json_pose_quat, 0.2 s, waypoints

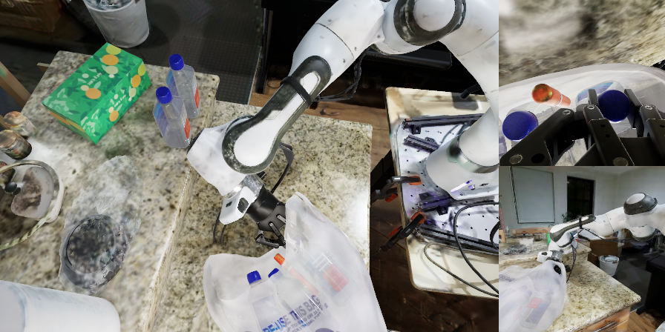R 466 267 41, -72 48 -50, -68 -66 34, 31. Camera 582 451 808, 2 -44 -90, -100 -7 1
{"arm": {"position": [0.466, 0.267, 0.041], "rotation": [0.048, -0.763, 0.412, 0.496], "gripper": 0.031}}

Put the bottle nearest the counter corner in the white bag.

{"arm": {"position": [0.457, 0.276, 0.031], "rotation": [0.039, -0.755, 0.420, 0.502], "gripper": 0.000}}
